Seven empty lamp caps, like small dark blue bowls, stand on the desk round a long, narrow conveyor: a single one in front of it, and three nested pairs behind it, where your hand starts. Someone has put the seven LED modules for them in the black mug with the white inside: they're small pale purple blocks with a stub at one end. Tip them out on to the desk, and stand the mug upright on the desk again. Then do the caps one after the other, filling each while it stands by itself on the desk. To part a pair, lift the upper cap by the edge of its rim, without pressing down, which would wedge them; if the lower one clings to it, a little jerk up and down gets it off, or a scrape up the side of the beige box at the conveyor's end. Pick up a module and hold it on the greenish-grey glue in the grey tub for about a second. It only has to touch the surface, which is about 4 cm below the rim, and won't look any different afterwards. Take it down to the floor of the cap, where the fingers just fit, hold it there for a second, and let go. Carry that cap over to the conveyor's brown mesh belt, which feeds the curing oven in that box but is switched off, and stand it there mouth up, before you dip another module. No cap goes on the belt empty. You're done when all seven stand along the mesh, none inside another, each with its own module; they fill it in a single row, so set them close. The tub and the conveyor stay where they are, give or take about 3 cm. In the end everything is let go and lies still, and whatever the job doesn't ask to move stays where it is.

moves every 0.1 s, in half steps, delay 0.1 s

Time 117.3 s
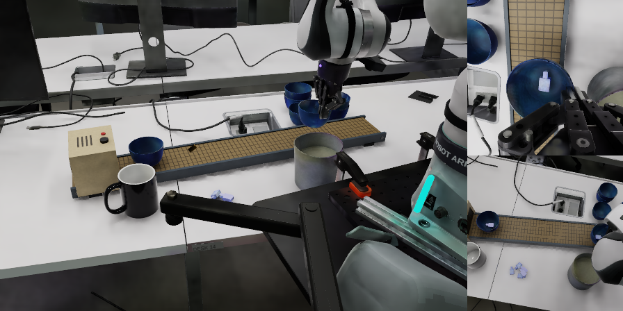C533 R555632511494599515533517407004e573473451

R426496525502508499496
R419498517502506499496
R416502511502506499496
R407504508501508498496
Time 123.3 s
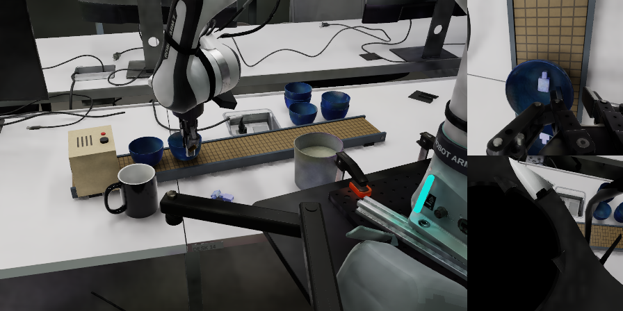C533 R470646493495598517530517406030e520497428

hold
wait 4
R502466493498504501500
R505438488498508501500
R511434480496516501500
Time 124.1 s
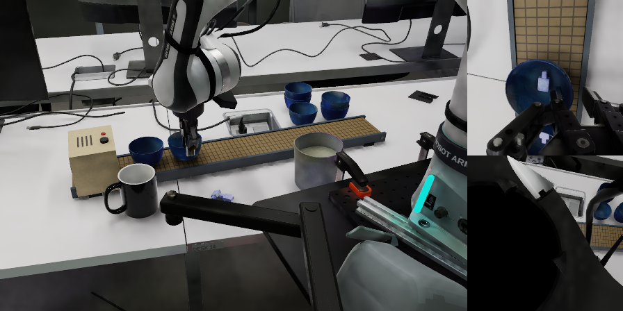C533 R470645493495598517530518406030e521495428

R519440472494522500500
R537462454491534496500
R550482440489542497500
R558502427487550497500
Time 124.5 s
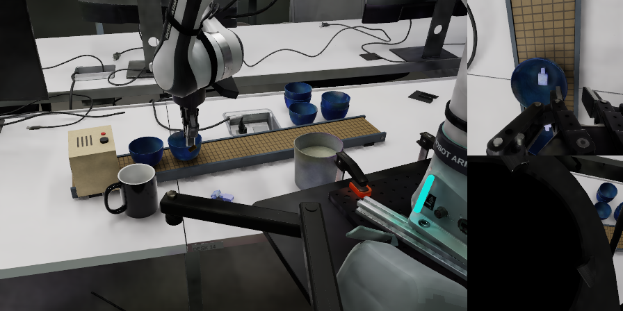C533 R471638491494599515521516404030e523489426

R563514422487554497500
R563524422487558497500
R560526425487558497500
R539518447492542500500
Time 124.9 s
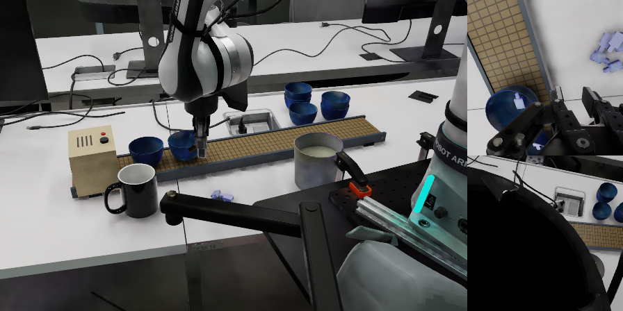C533 R481641480499600509497509400030e524486423

R533516453494540500500
R528516459494540502500
R528516461494540502500
R519510472496530501500
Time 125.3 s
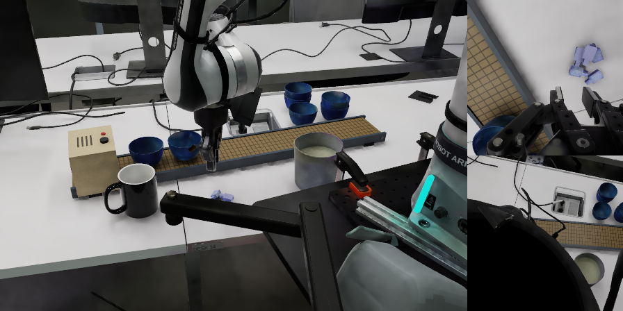C533 R486645472500600505479504402030e523486422

R516510477496526501500
R514508482496524501500
R512510484496524501500
R513510486497522503500
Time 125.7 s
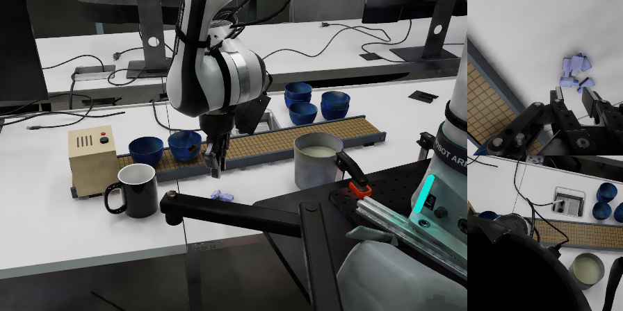C533 R489647468501600502469502405030e523486422

R511510487499522502500
R509510489498520501500
R509510489498520501500
R507510490498520501500
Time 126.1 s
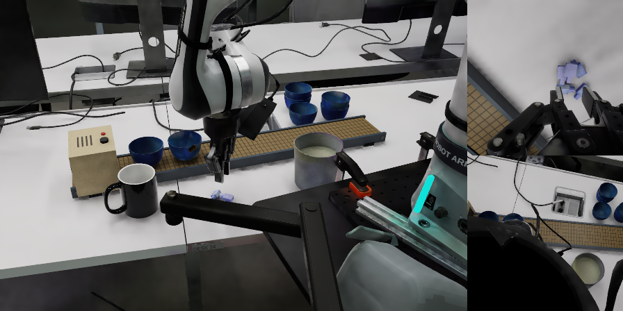C533 R492648466501600501463501407030e524486422

R504508493498516501500
R503506497498512501500
R501504502501510502500
R499504502501510502500
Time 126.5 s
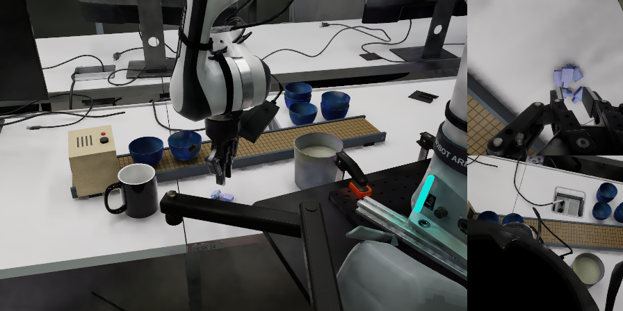C533 R492648464501600500459500409030e524486423

R499504502500508500500
R499504502500508500500
R499504502500506500500
R499504502
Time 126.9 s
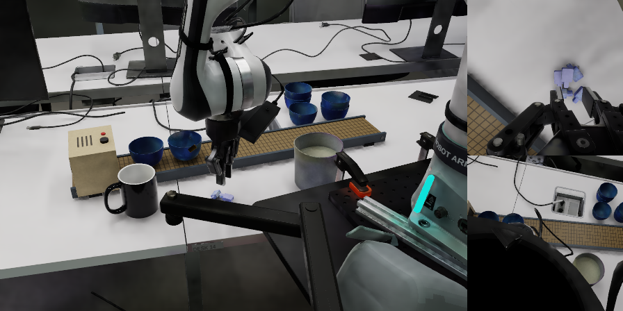C533 R493648464500600500457500410030e524486423

R497504503
R497504503
R497504503
R497504503
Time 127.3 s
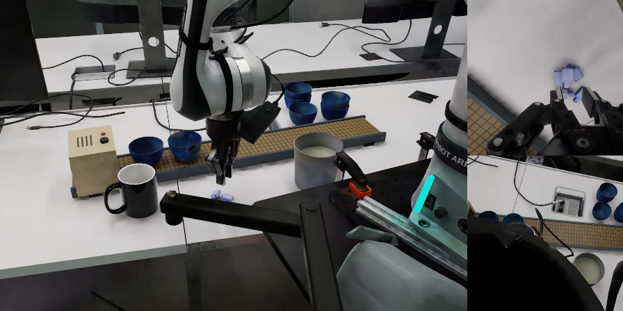C533 R493649464500600500456500410030e524486423

R497504503
R506516498
R515528494500502500500
R515528494
R512532497
R506532500
R501530504
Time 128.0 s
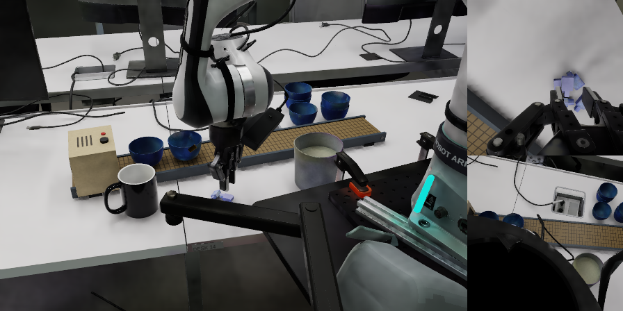C533 R495652463501600499454500411030e523488424

R499528504
R497526505
R497524505
R497524505
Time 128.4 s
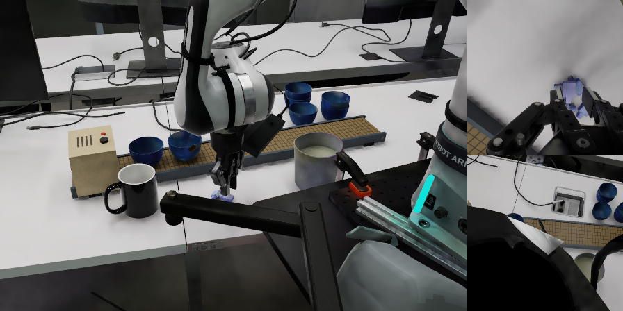C533 R495656463501600499453500412030e522491426

R497520505
R497514505
R497510505
R497506505
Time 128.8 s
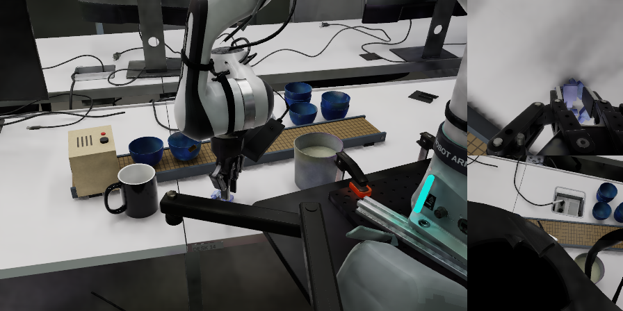C533 R495658463501600499453500412030e521493427

R497504505
R499502502
hold
hold
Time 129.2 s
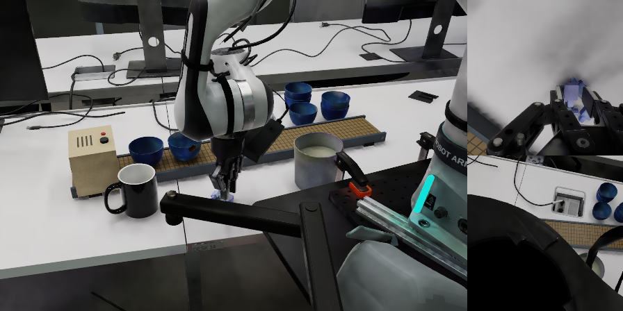C533 R495659463500600500455500411030e522494428

hold
hold
R500500500500500500469
R500500500500500500469
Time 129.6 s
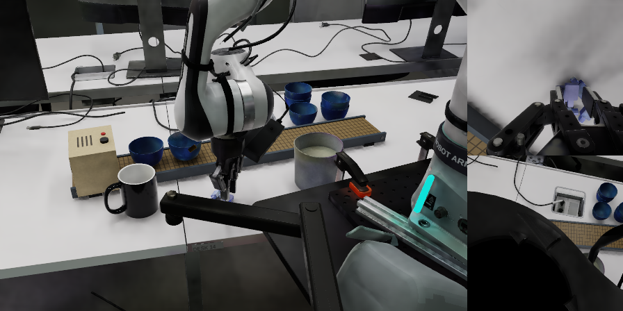C533 R495659463500600500455500411028e522494429

R500500500500500500473
R500500500500500500483
R500500500500500500493
hold
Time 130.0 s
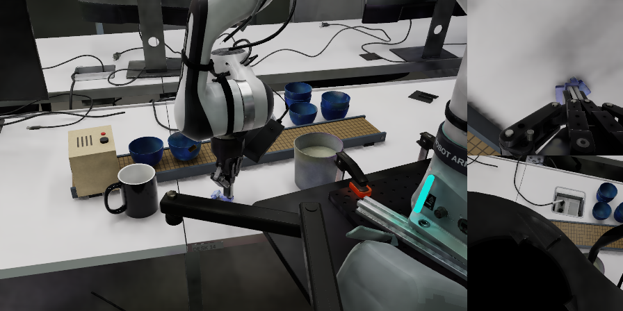C533 R495659463500600500455500411000e522494429

hold
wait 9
R500500500500500500530
R500500500500500500530
R500500500500500500527
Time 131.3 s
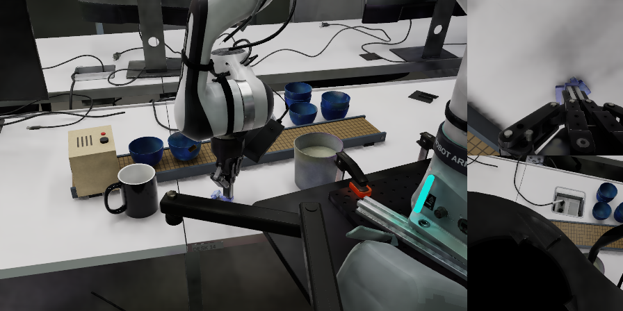C533 R495659463500600500455500411007e522494429

R500500500500500500517
R500500500500500500507
hold
hold
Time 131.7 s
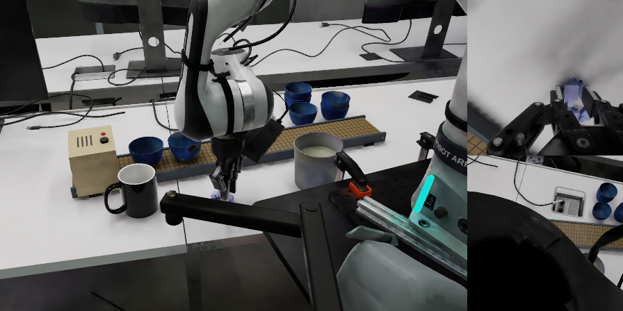C533 R495659463500600500455500411030e522494429

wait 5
R500476500
R498452501
R489436505
R482424509
R489436499
R499452490
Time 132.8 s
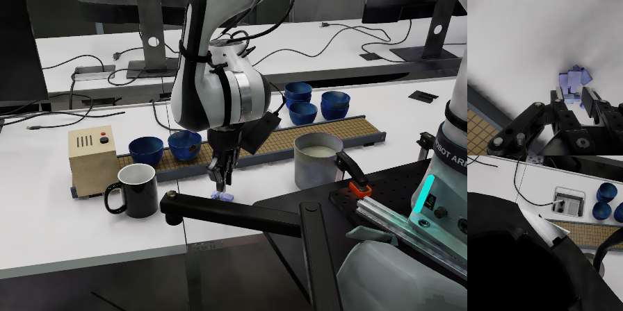C533 R492654466498600501456500410029e522491427

R508468483496502495500
R517480481496502495500
R518482482496504495500
R516482483496504495500
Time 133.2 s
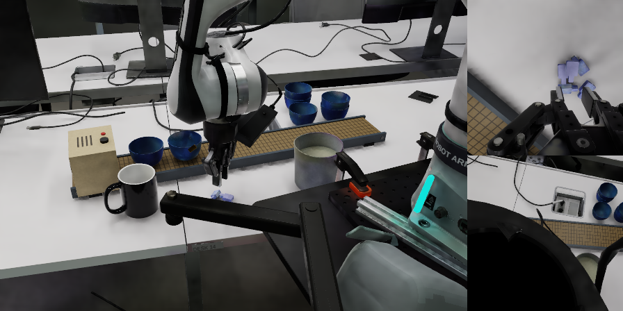C533 R490651467498600501456500410029e523489425

R513482486
R506484490
R502488493
R501494498
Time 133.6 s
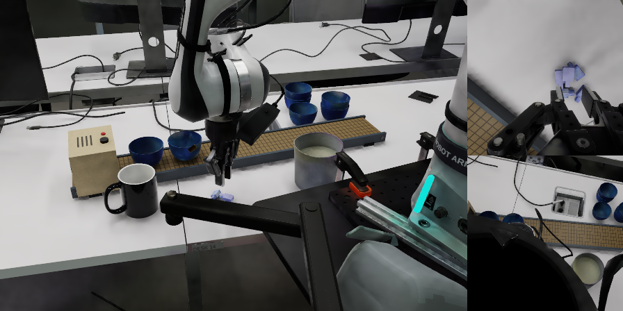C533 R492649465500600500455500411029e523487423

hold
R501504504
R499506504
R499506502
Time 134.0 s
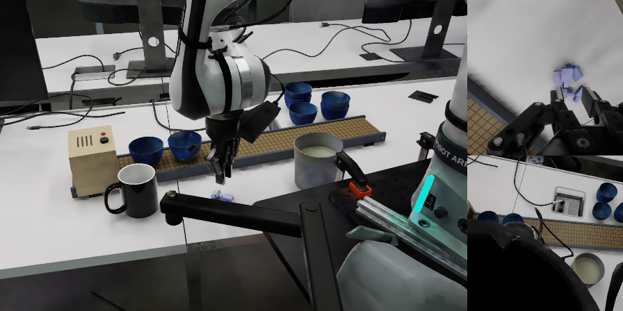C533 R492648464500600499455500411029e524486423

R499506502
R499506502
R499506502
R499506502
R499506502
R506518498
R513530494
R513530494
R508532500
R503532503
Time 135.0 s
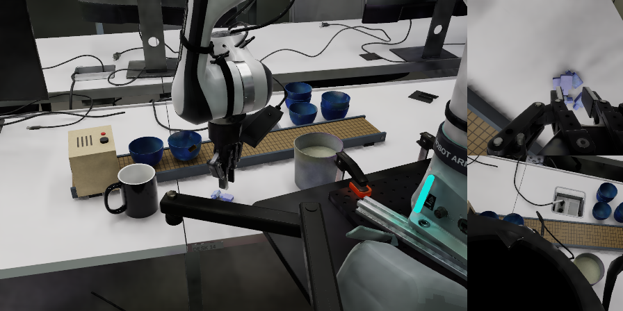C533 R495651463501600498454499411029e523487424

R497530505
R494528508
R490528509505498503500
R489528512505498503500
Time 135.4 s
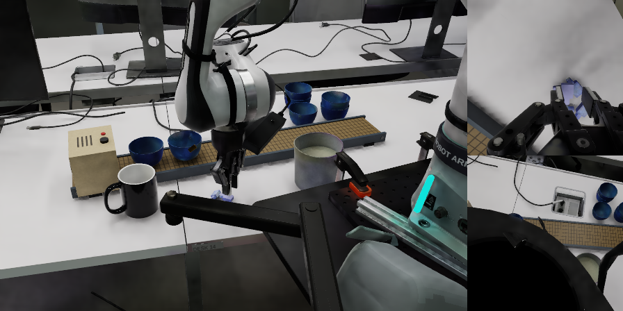C533 R496654462502600498454499411029e523490426

R488528510503498503500
R488524510
R490518509504498505500
R491512511504498505500
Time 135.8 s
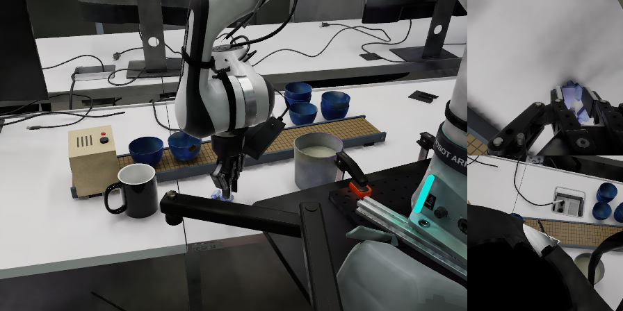C533 R496657462502600498454499411029e522492427

R491508511504498505500
R491506511
R490506509
R491506507
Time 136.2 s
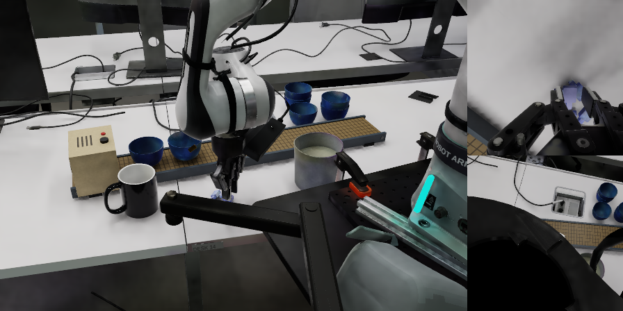C533 R496658463501600499454499411029e522493428

R495506505
R497504503
hold
hold
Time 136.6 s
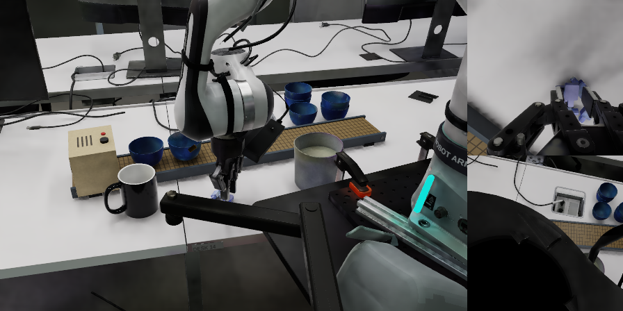C533 R495659463500600500455500411029e522494429

hold
hold
R502498499499500498471
R502498499499500498471
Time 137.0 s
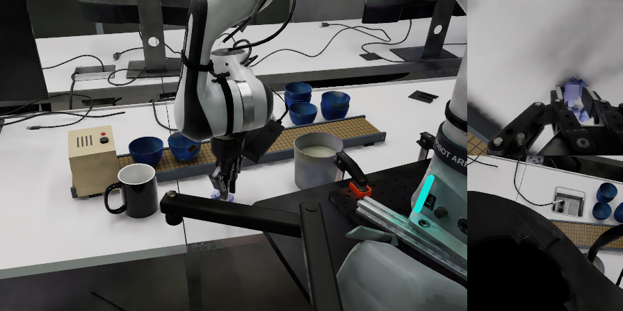C533 R495659463500600500455500411028e522494429

R502498499499500498473
R502498499499500498484
R501500496499500498494
R501500496
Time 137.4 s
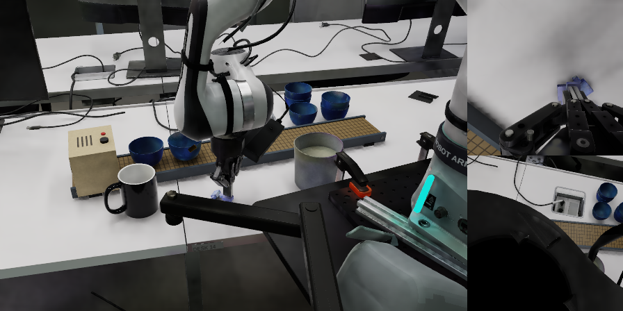C533 R495659464500600500454500411000e522494429

R501500496
R503500497
hold
hold
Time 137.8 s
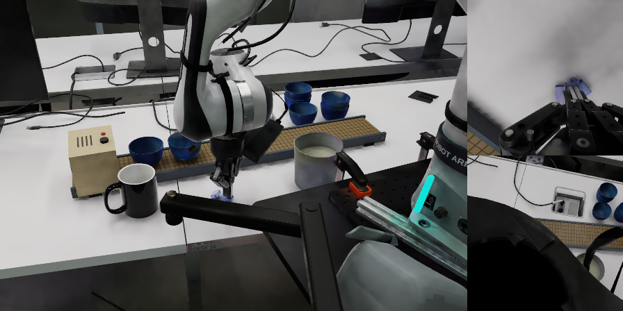C533 R495659463500600500455500411000e521494428

hold
hold
hold
hold
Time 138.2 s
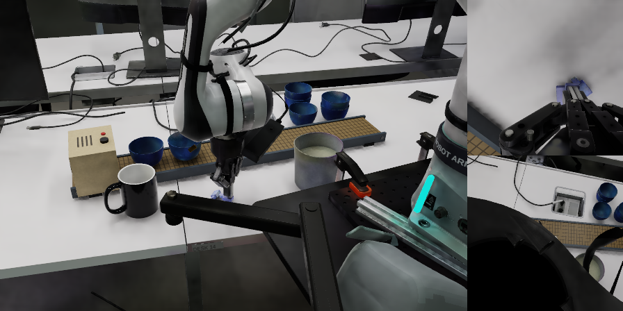C533 R495659464500600500455500411000e521494428

hold
hold
R499498498500500500530
R499498498500500500530
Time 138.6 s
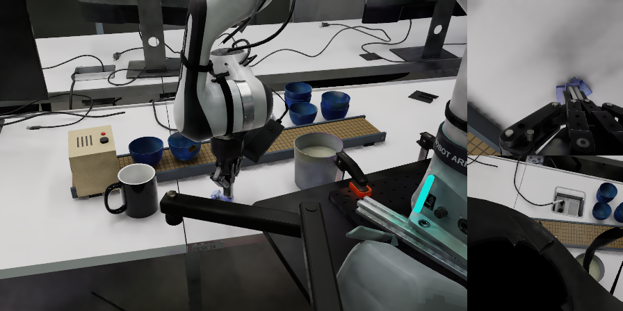C533 R495659464500600500454500411001e521494428

R499498498500498500527
R500498500500500500517
R502498501500500500508
hold
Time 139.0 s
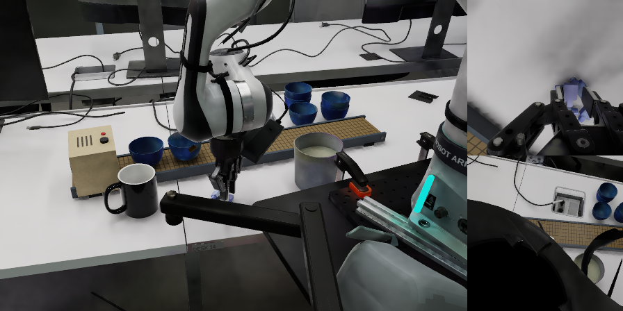C533 R495659463500600500454500411029e521494427

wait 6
R500474500
R500450500
R488436503
R479428506
R480444502
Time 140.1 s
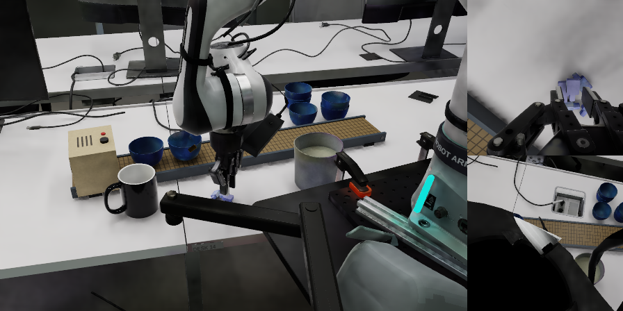C533 R494655465500600500454500411029e522491426

R489462497
R500482492
R507492494
R507496494
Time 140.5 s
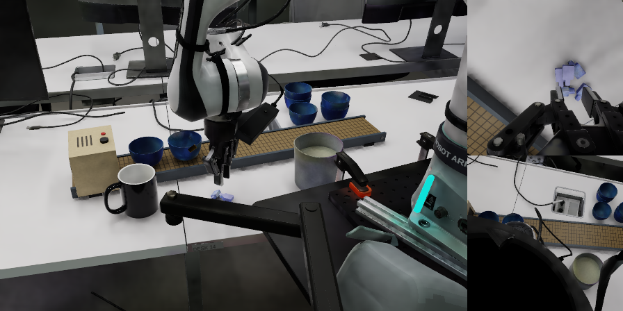C533 R492649465500600500454500411029e523487423

R503494497
R499494498
R498494499
R498494499
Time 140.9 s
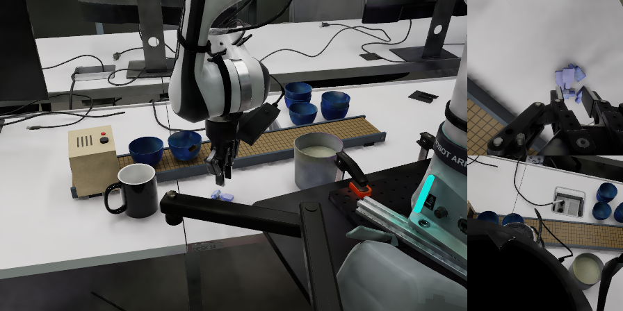C533 R492649465500600500454500411029e523487423

R499496498
hold
hold
hold
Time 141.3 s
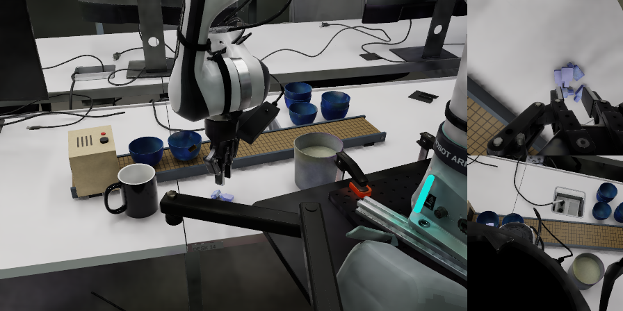C533 R492649465500600500454500411029e523486422

hold
R510514497500498500500
R517526493500496500500
R517528493
R510536497
R504540505503496503500
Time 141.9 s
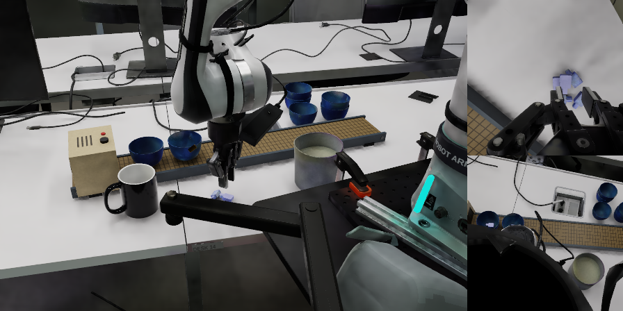C533 R494650463502600499454500411029e523486423

R500542508503496503500
R499544511503496503500
R495542512503496503500
R491542513504496505500
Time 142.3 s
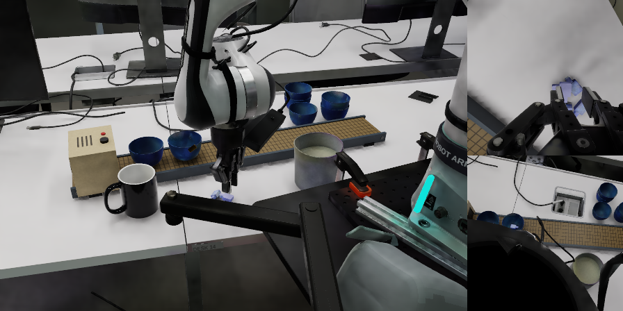C533 R496653462502600499455500411029e523488424

R487542514504496505500
R486540516504496505500
R486534516
R486530516
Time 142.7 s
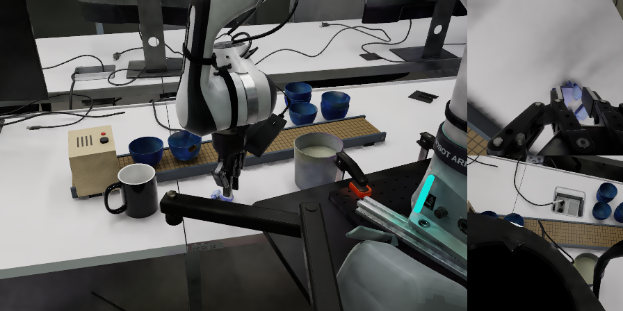C533 R497655461502600499455500411029e522490426

R486526516
R486524516
R488522516
R487522514
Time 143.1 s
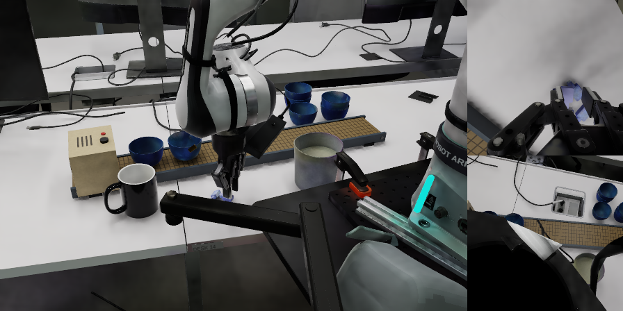C533 R496656462502600499455500410029e522491426

R491522513
R494518508
R495510505
R496502501
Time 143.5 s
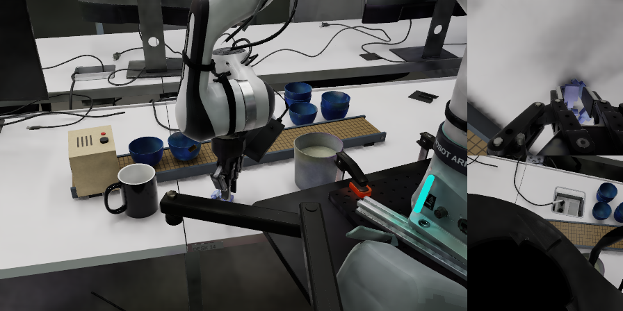C533 R495658463500600500457500410029e522494428

R498496499
R499494496
R501494498
R501494498
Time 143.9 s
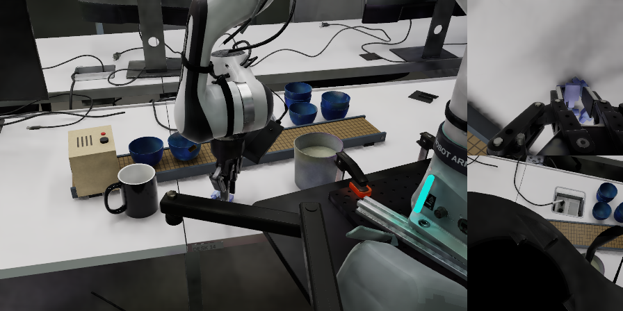C533 R495659464500600500456500410029e521495429

R501494498
R501494498
R501494498
R501494498
R501494498
R501494498499500498470
R503494497499500498470
R503496497499500498473
R505498496498502499483
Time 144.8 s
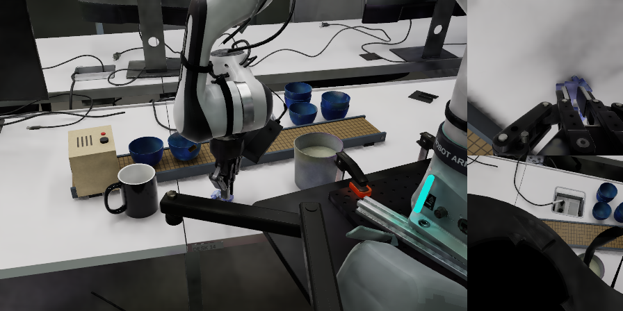C533 R494659464500600501457500410016e521494428

R508498498498502499484
R508498498498502499484
R506498498
hold
